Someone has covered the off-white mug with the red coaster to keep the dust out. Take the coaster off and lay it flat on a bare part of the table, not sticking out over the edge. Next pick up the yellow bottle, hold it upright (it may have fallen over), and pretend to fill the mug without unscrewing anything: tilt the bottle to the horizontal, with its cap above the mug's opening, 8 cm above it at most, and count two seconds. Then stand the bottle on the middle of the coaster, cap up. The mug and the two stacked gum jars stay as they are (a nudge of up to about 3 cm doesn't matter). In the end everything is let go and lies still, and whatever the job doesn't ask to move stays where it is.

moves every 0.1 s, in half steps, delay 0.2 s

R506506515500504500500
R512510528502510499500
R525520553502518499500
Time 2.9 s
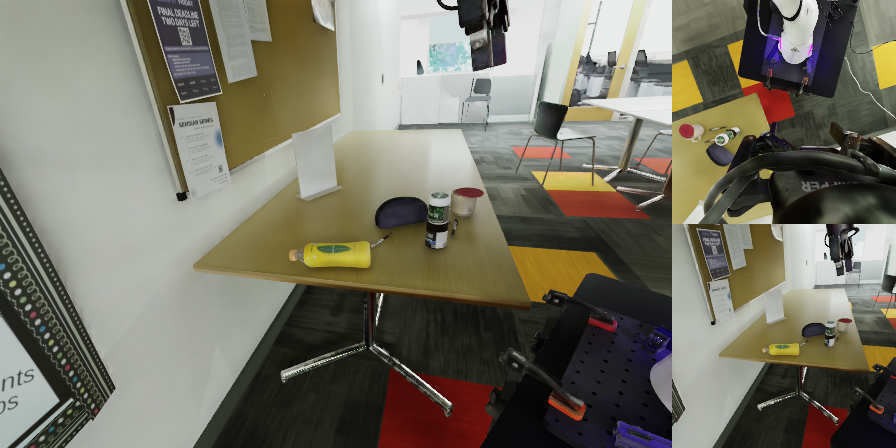C527 R550510361519597486444499417090e631441297

R533528574504526499500
R539534587504532499500
R540536593505534496500
R540536593505536496500
R538534591505536496500
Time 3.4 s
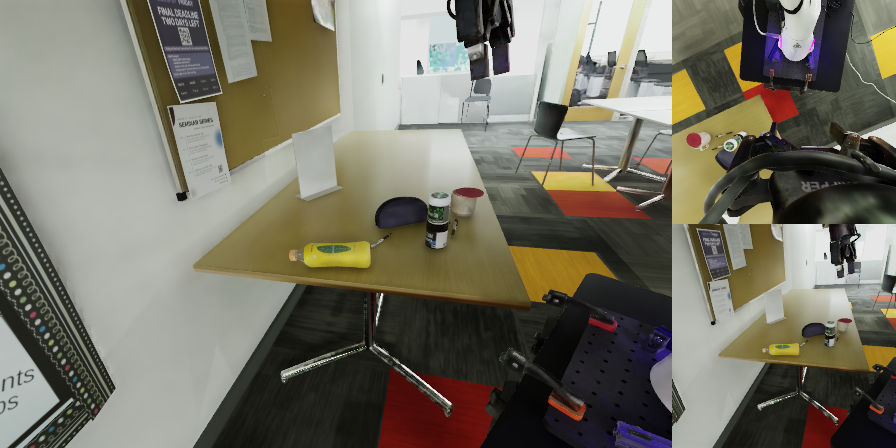C527 R556514372516597484432499426090e629440298

R528526571505528496500
R529524573505528496500
R530524577507532496500
R535526588507536496500
R528518571505528496500
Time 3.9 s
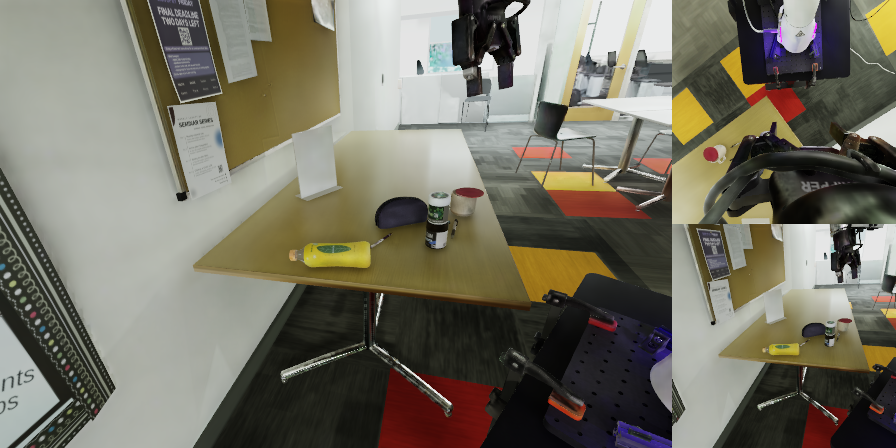C527 R562520385514597483420501440090e625439302

R529518575505528496500
R528518579505532496500
R531520589507536496500
R537524596505538495500
R538526599505540495500
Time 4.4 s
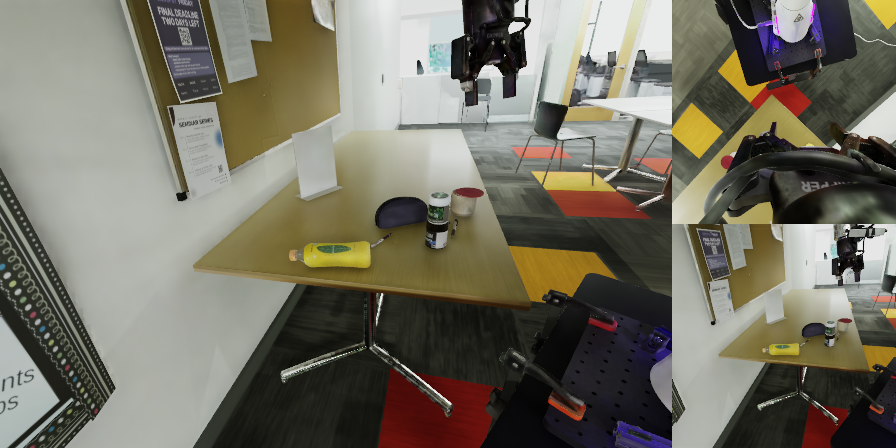C527 R568525397511598483410503457090e621438308

R536526598505540495500
R536526600505540495500
R536526600505540495500
R533524595505538495500
R533524595505540495500
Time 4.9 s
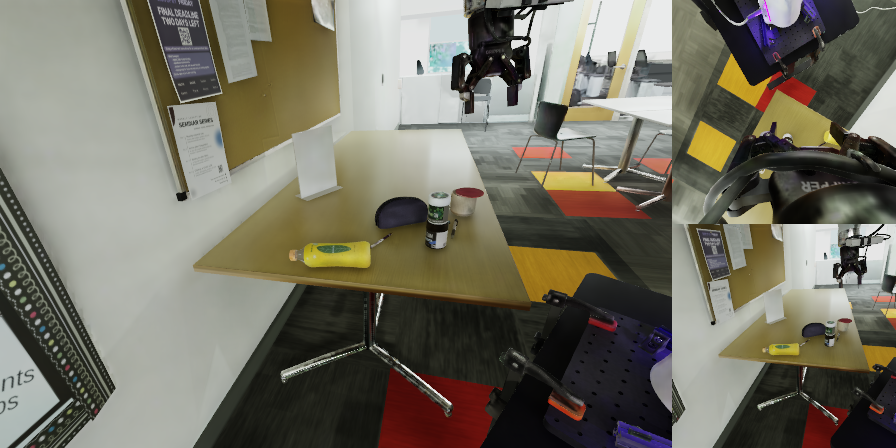C527 R576531413509598483402505480090e616438317

R533524595505542495500
R529524590505540496500
R530524593503540497500
R528526594504542499500
R525524591504540501500
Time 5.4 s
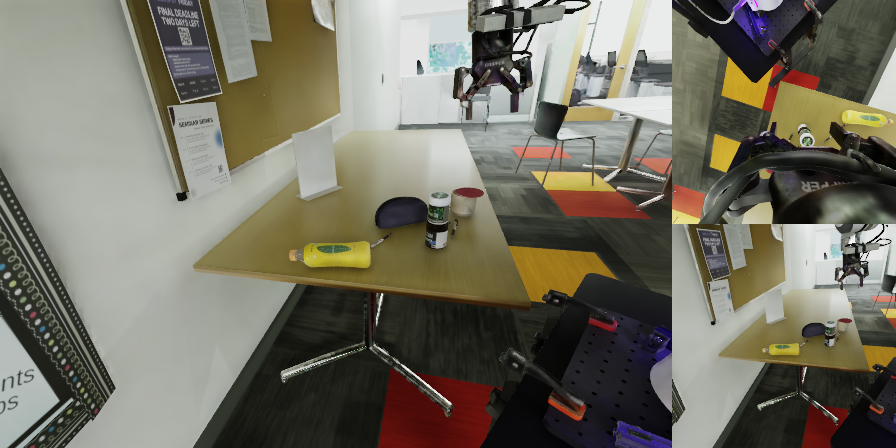C527 R583537427508598484400509503090e612439327

R526526593504542501500
R526526594504542499500
R525524591504540499500
R526526594504542499500
R527528598504542501500
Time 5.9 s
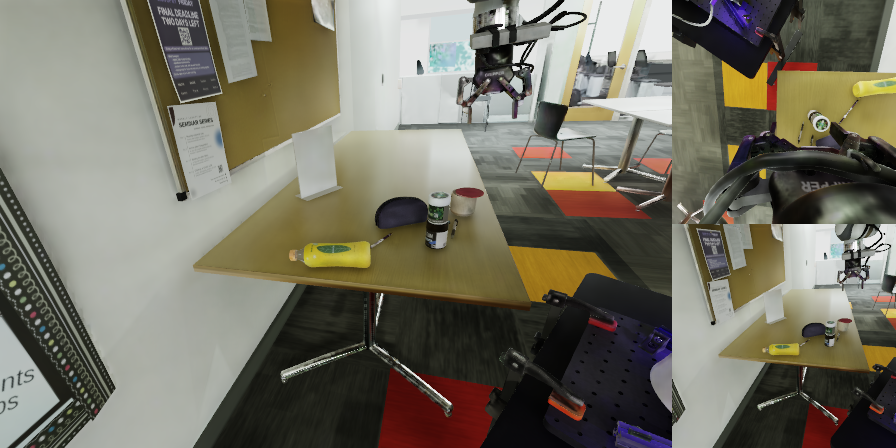C527 R590542442505599485404509527090e608442338

R528526594504540501500
R529528598504540499500
R530528600504542499500
R527528598504542499500
R530530602504542499500
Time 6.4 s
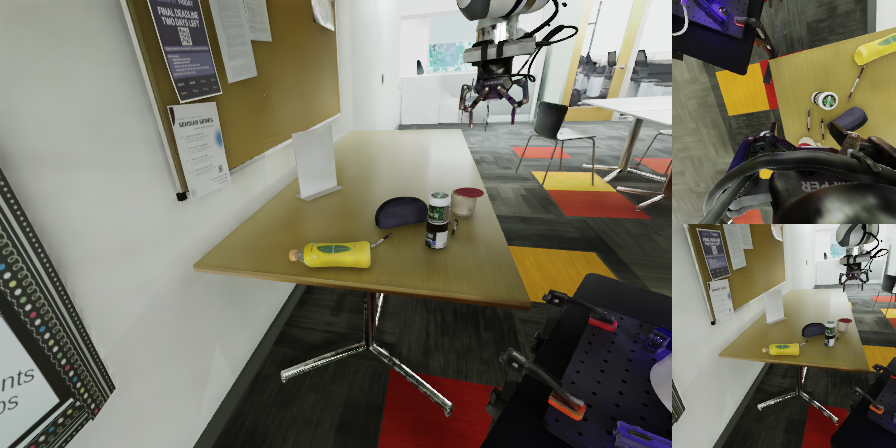C527 R596548456503599487414509549090e605448349

R533532603504540499500
R533532603504540499500
R533532603504540499500
R533534603504540499500
R532534601504540499500
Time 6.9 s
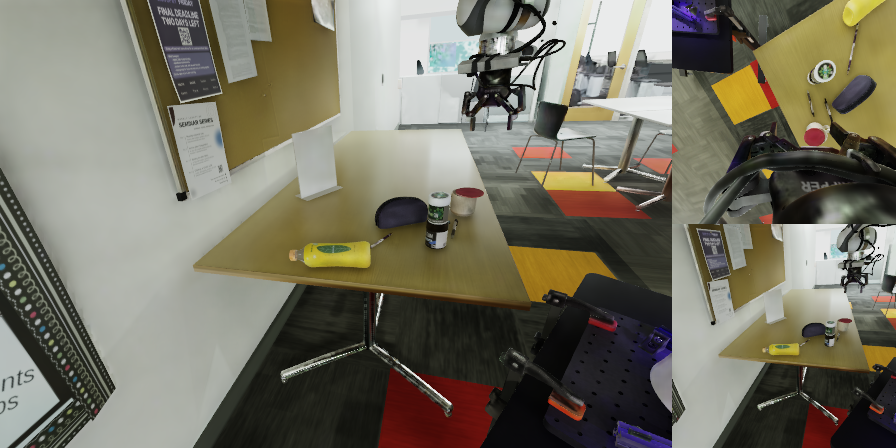C527 R603554471501599489428508569090e603456362

R532536601504540499500
R532538599504540499500
R531540597502540499500
R530544593502540499500
R531546591500542500500
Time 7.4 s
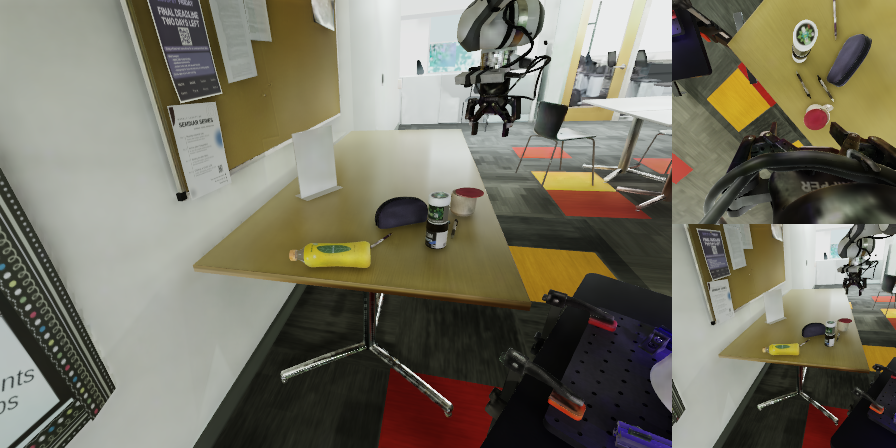C527 R611562489500600494449505586090e604470375

R530548587500540500500
R527554584502540499500
R524562580502540499500
R520562573502538499500
R514572556501540498500
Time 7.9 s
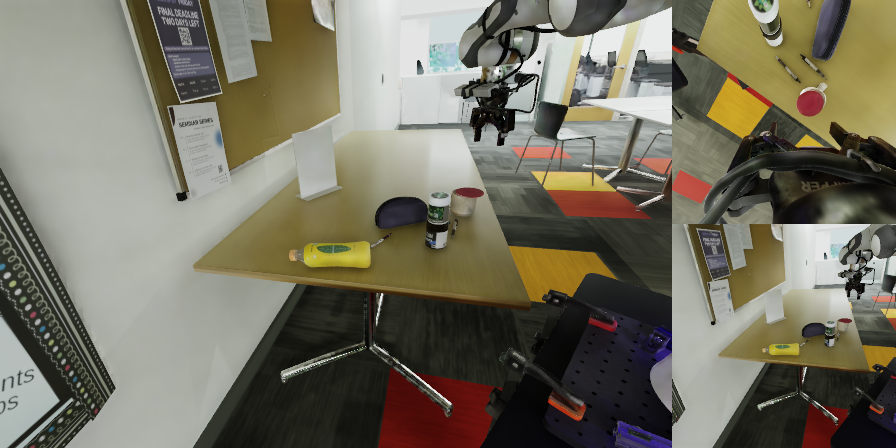C527 R617572501499600496469503595090e607485385

R508580543502540499500
R502580531502538499500
R498556523502526499500
R498546521504522499500
R498536521506522500500
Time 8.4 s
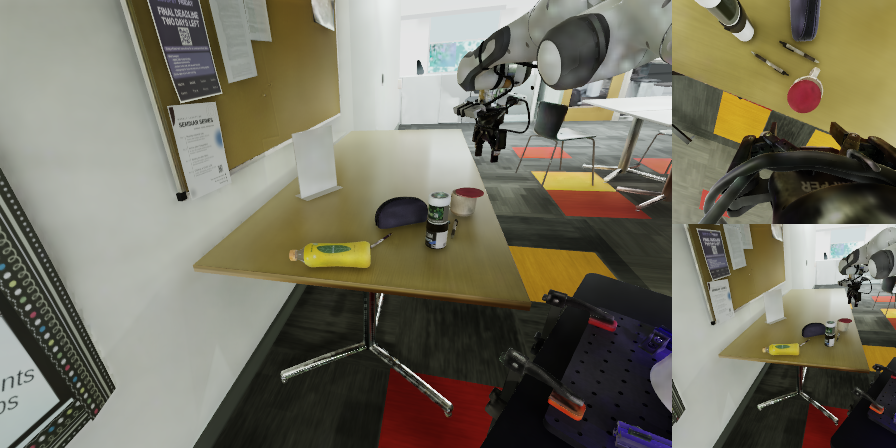C527 R619587507500600496491504600090e609501391

R499534519506522500500
R500532515506518500500
R499528513504516501500
R498522509504514499500
R500514506502510499500
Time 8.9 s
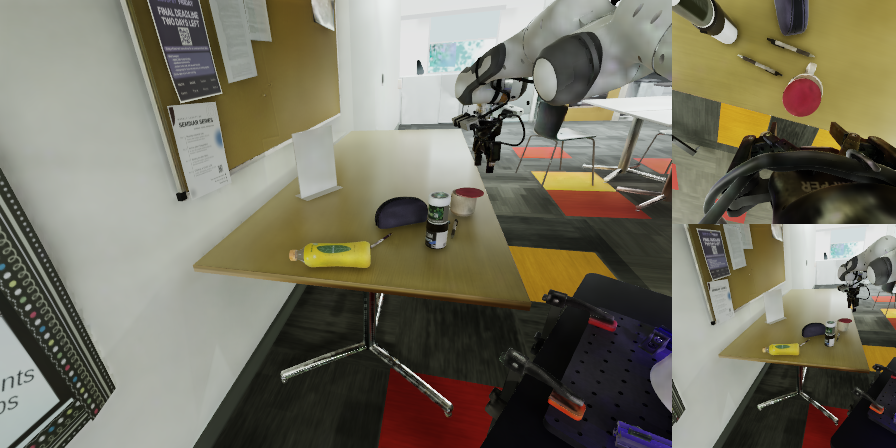C527 R619594509500600498502502600090e609505392

R498512507502510499500
R498512507502510501500
R498514509504510501500
R498516509504510501500
R498512507504508499500
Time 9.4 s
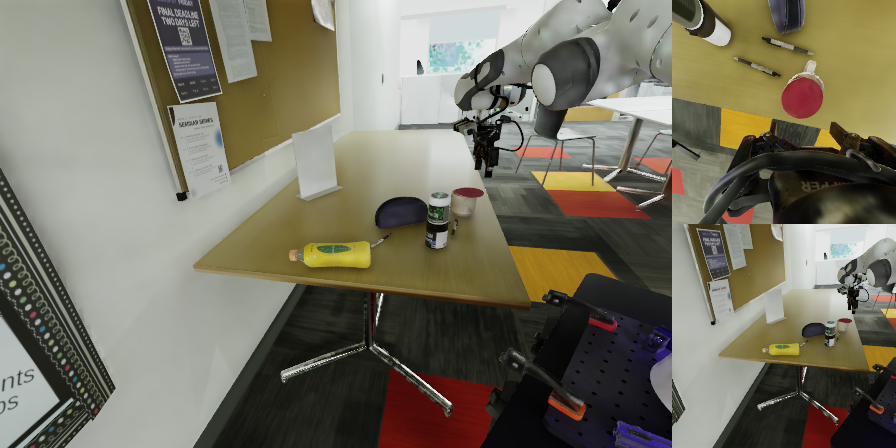C527 R619597509500600498506502600090e609507392

R499506504502508499500
R499502504502506499500
R499498504
R499498504
R497498505
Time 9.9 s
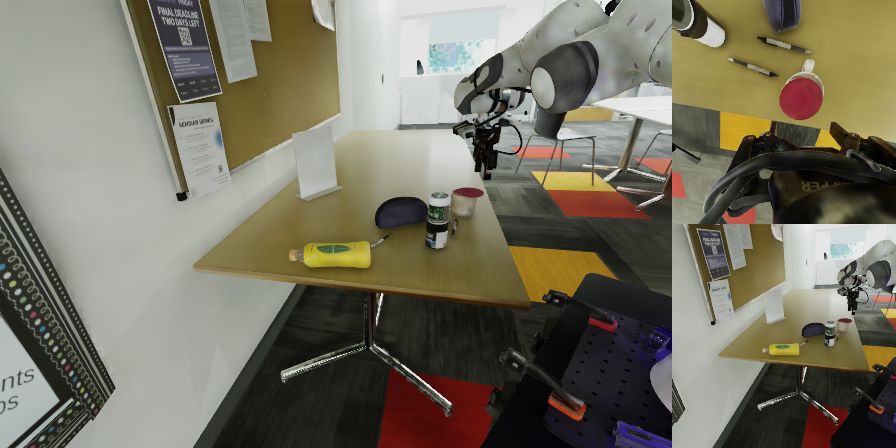C527 R619599509500600499508501600090e609508392

R497498503
hold
hold
hold
hold
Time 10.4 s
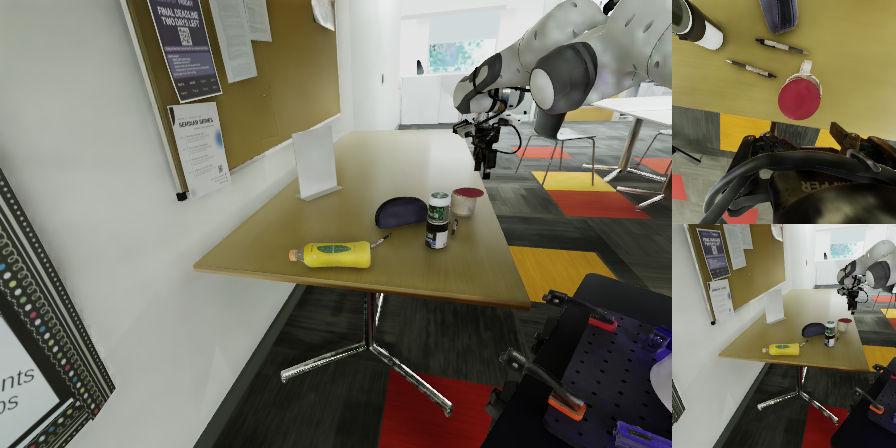C527 R619598510500600500510500600090e609508392

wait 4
R502514499
R506530500
R509552502
R511566501
R512566505
R510556507
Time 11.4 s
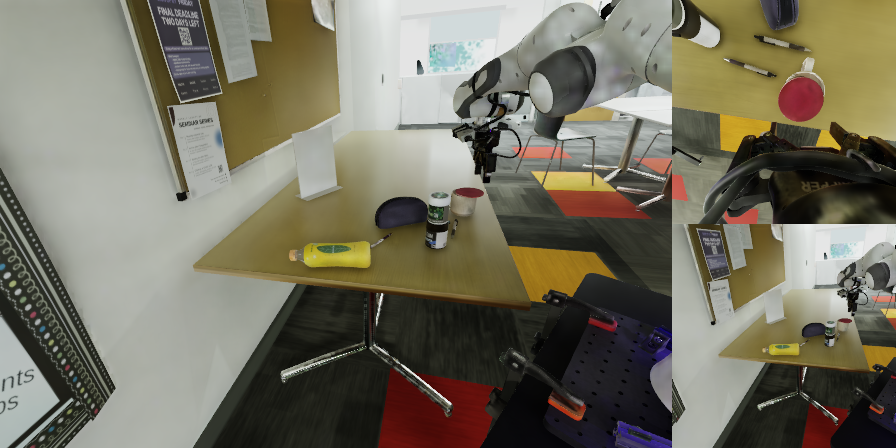C527 R620604509501600499510501599090e609510392

R503542512
R496532516
R492524515
R492520515
R492518515
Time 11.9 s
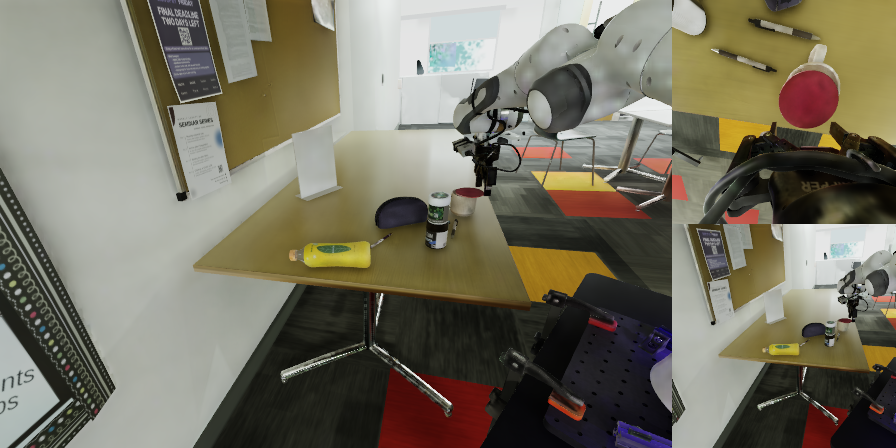C527 R621613508502600499510501599090e609516393

R487510514
R485504514
R485500513
R485498513
R488498510
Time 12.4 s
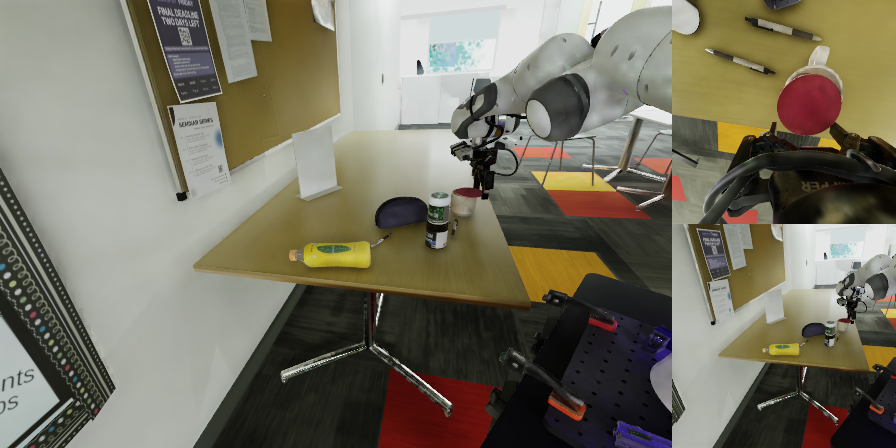C527 R620616509502600499510500600090e610519393

R490498507
R493500506
R493500506
R493498506
R493498506
R497498503
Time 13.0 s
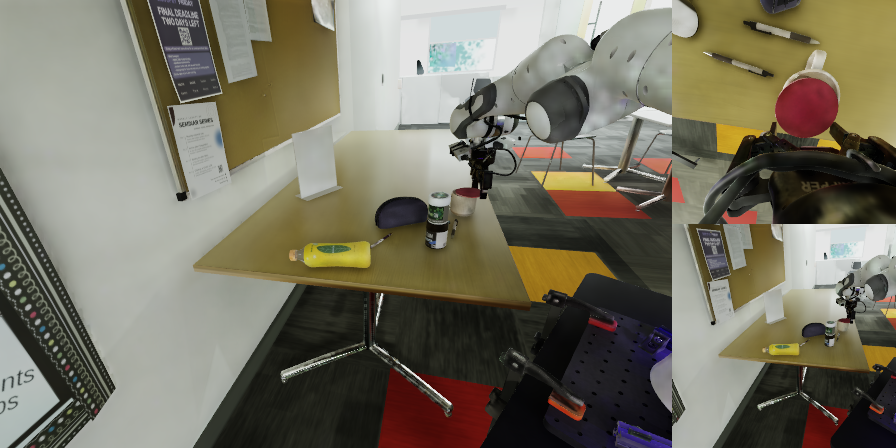C527 R619616509502600500510500600090e610520393

hold
hold
hold
hold
hold
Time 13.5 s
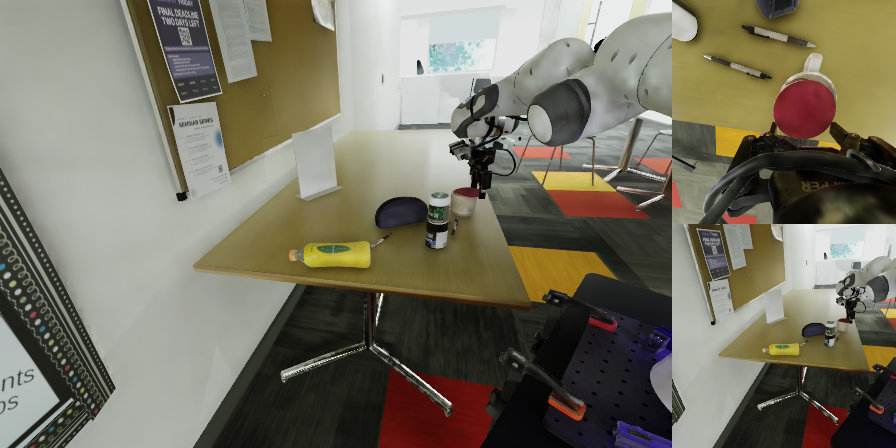C527 R618615510500600500510500599090e611522393

R499500498499500498474
R501500498499500498474
R501500498499500498477
R501502498499500498480
R501502498499500498480
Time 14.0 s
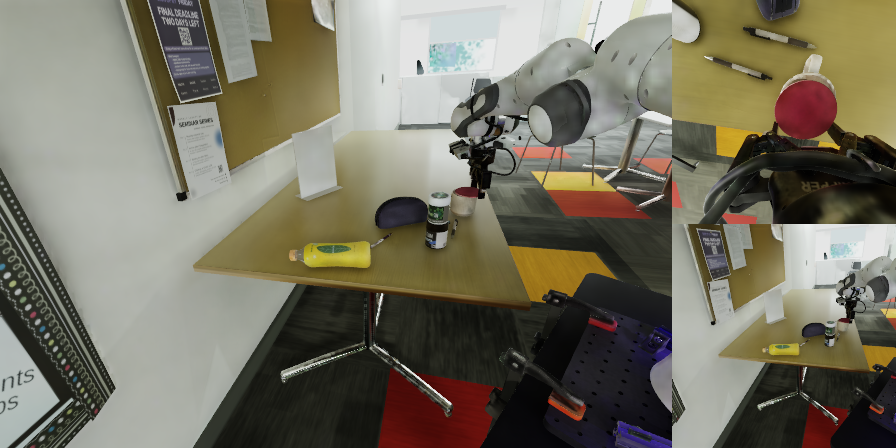C527 R618615510499600500510500599085e611522393

R501502498499500498480
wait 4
R501490498
R501480498
R501456498
R501434498
R501430498
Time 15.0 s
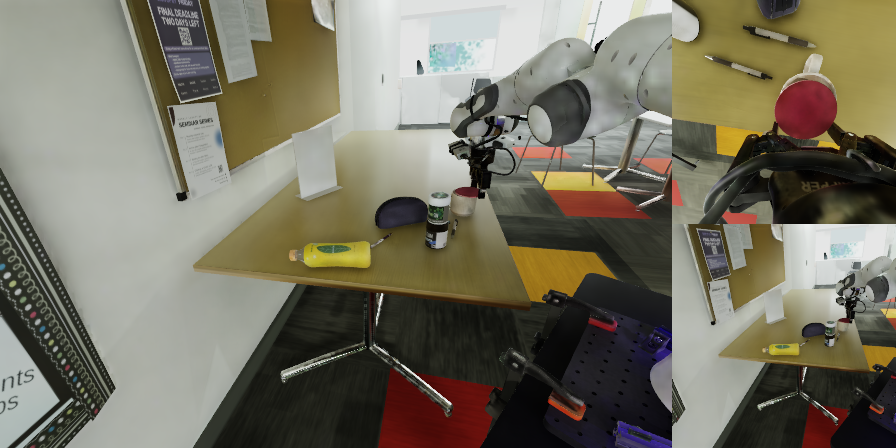C527 R618614510501600500510500599085e611520393

R500434494
R501454489
R501472487
R501484487
R501488489
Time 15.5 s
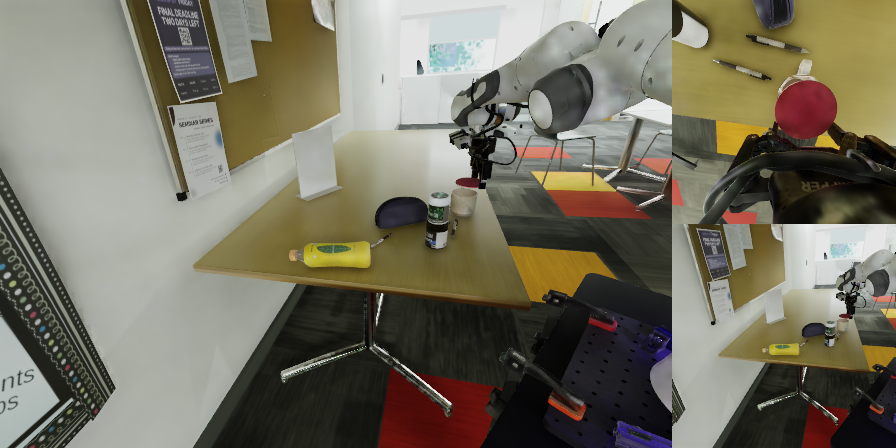C527 R618606511500600501511499599085e610516393

R502488491
R502486493
R502484493
R503488495
R501492496
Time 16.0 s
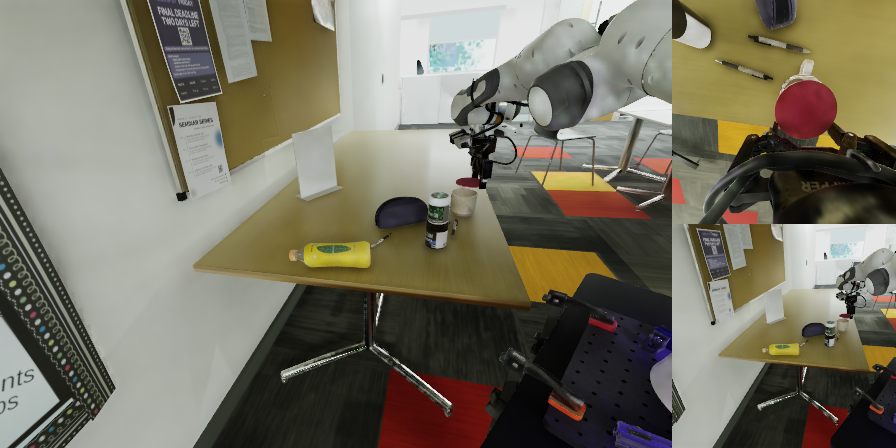C527 R618606510501600500511500599085e610514393

hold
hold
R498504501
R499504502
R497502505
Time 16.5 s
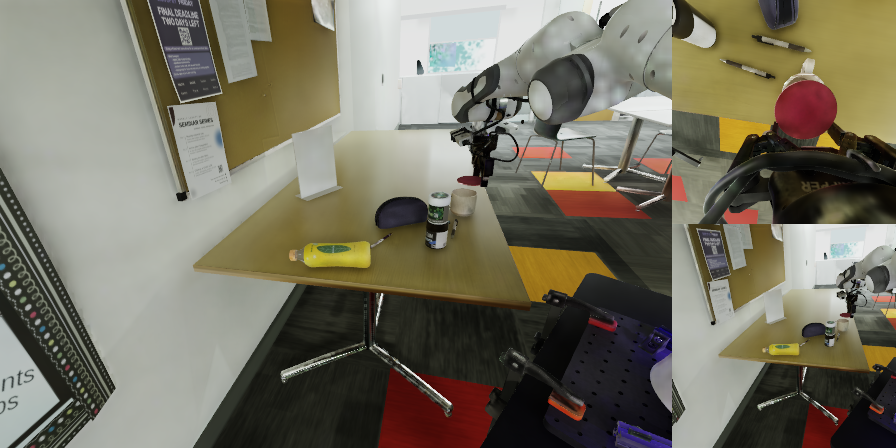C527 R618605509501600499510501599085e609512392

R497502505
R497500505
R497500505
R497500505
R499500504
R499500504
R499500504
R508502492500498500490
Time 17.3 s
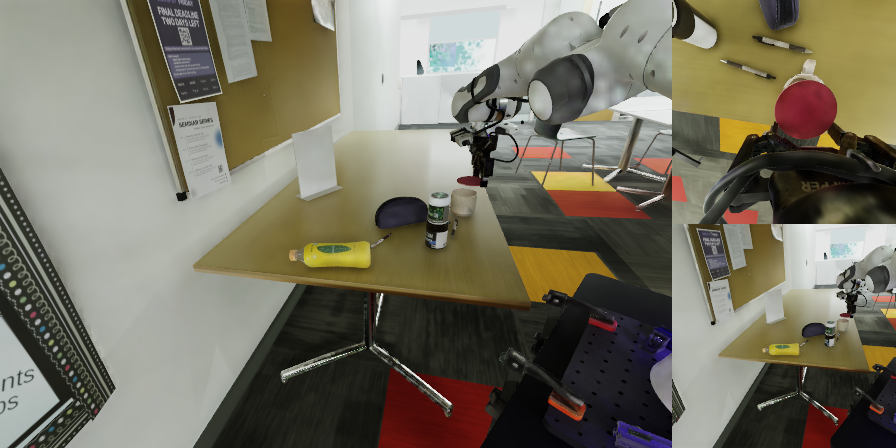C527 R618605509500600499510501599085e609512392

R515504479
R528508453500494500490
R534510428501494502490
R532506414501494502490
R516504394499492502490
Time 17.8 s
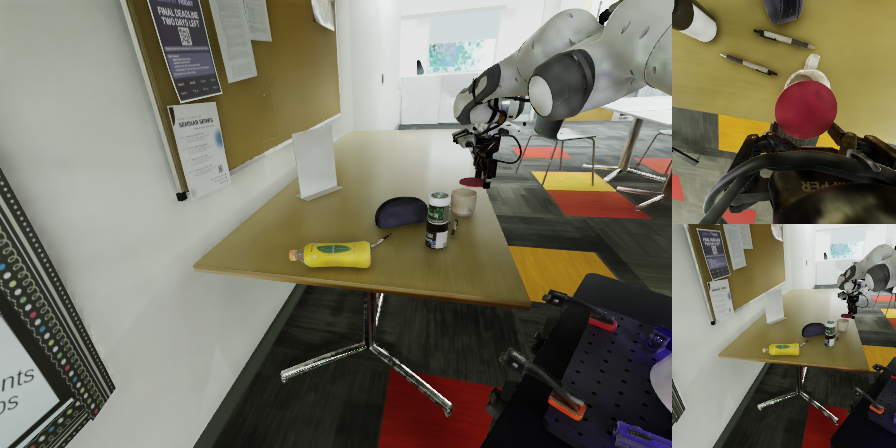C527 R622607507501600500508500600085e608507391

R498502382499492502490
R484504374499490502490
R472506371498490501490
R466508368500490500490
R462508371501490502490
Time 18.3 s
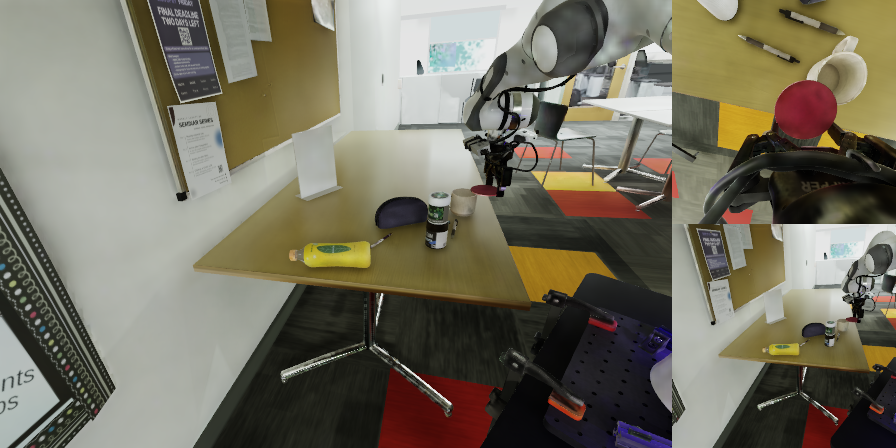C527 R625609492500600499503501600085e604491387

R460506372501490502490
R459506374501490502490
R458504379502490501490
R453504382502488501490
R451504383502488501490
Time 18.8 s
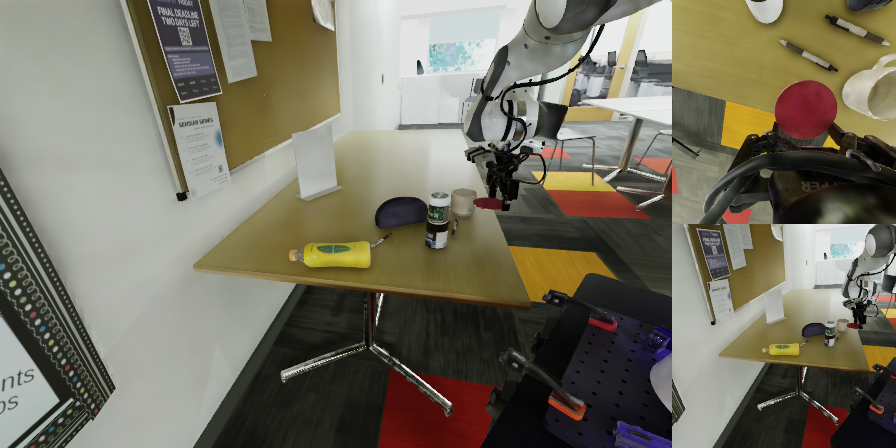C527 R620613474501600499498501600085e599479380

R448504386503488503490
R444504389503488503490
R441504392503488503490
R441502394503488503490
R436502397503486503490
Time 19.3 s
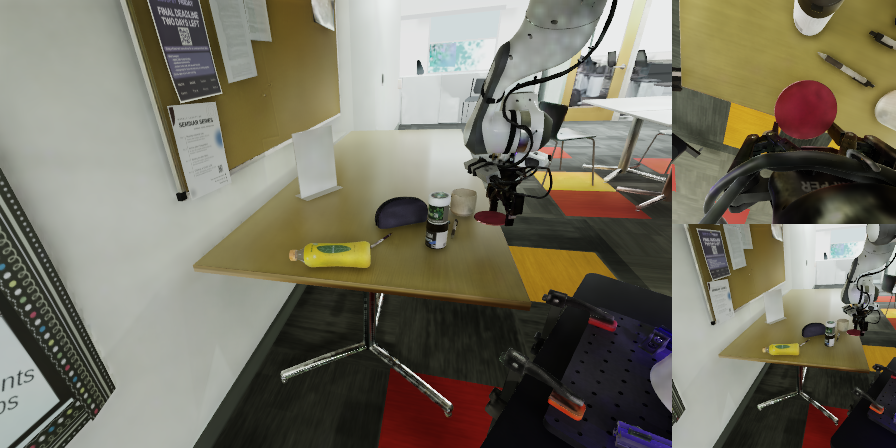C527 R614616456501600498493502600085e595470374

R434502398503486503490
R433502402505486503490
R426502406505488503490
R422502412504488501490
R418500415502486501490
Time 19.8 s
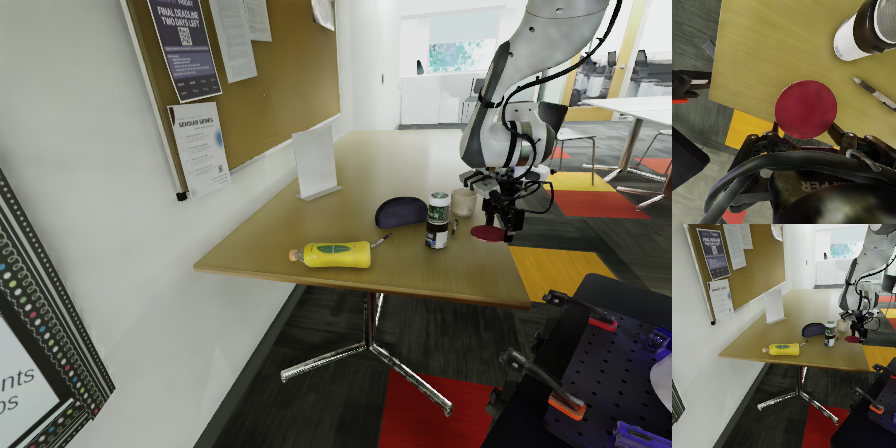C527 R604619440501600498487502599085e592465368

R416506422502488501490
R415510426505490503490
R422514435505492503490
R440508450504494501490
R459518466
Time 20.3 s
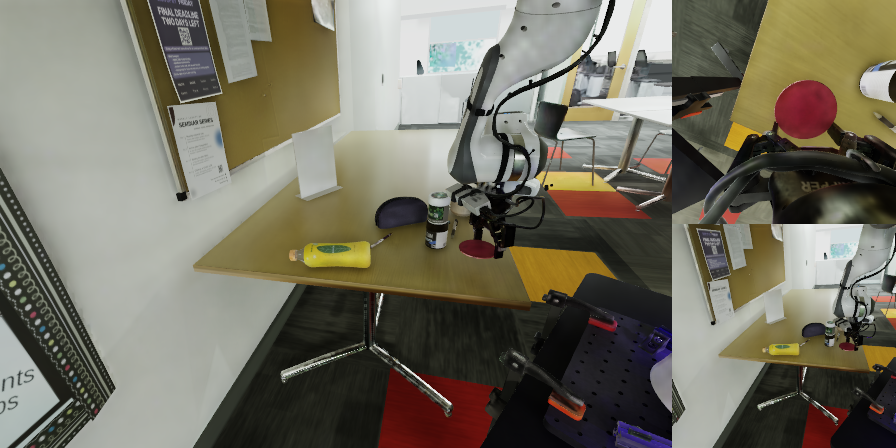C527 R591622427501600498480502598085e588463365

R472526481
R480534487
R483538490
R486538494
R485534498
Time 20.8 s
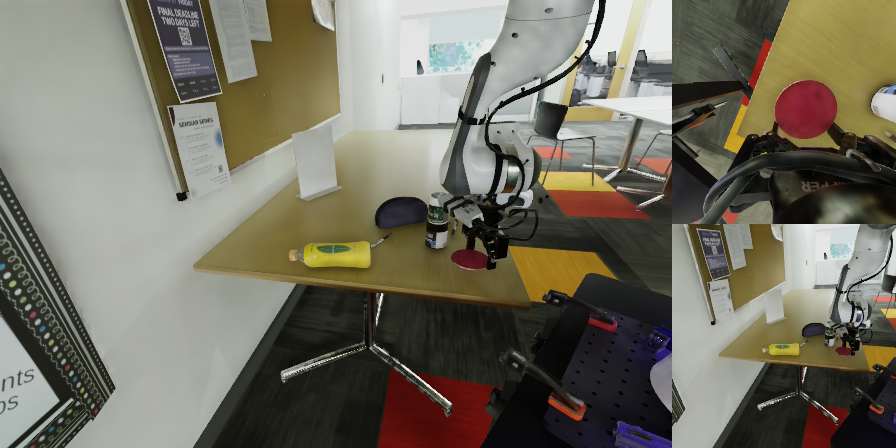C527 R587626422501600498480502598085e586464365

R484524502
R483522507503496503490
R483522507503494503490
R483524507505494503490
R483526507505496503490
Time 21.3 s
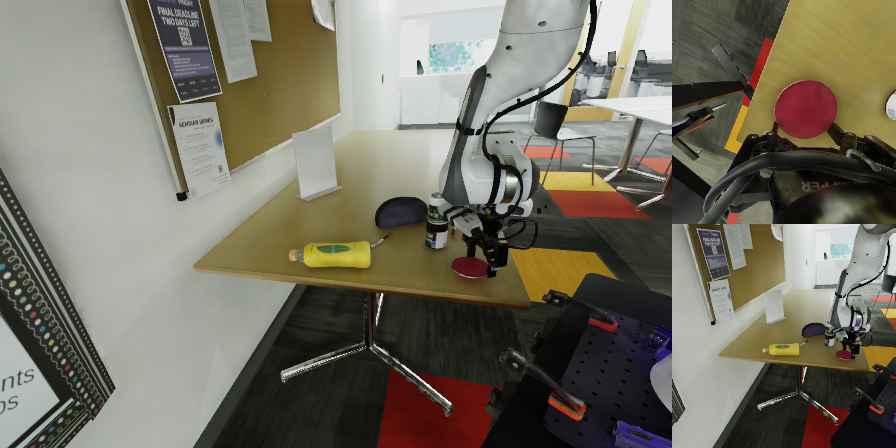C527 R587630421501600498480502598085e585467367

R483520507
R483516507
R483510507
R483508507502494501490
R483506507502494501490
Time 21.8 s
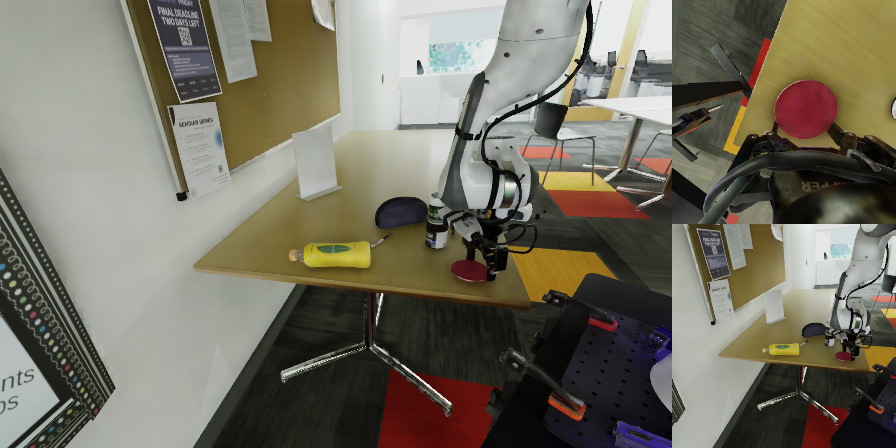C527 R587632421501600499480502598085e586469369

R483506505502496501490
R485506504
R490506503
R496504501
hold
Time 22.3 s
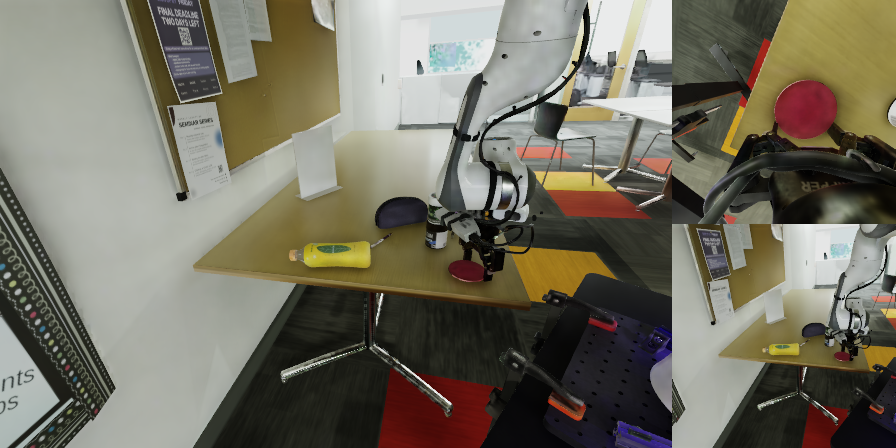C527 R585633422500600499479501598085e585469369

hold
hold
hold
hold
hold
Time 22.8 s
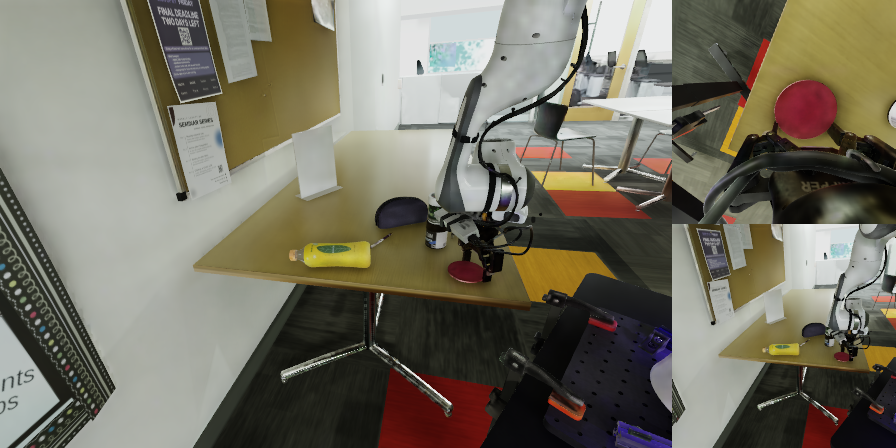C527 R585633422500600500479500598085e585470370

R500498500500498500514
R500498500500498500506
R500498500500498500506
hold
hold
hold
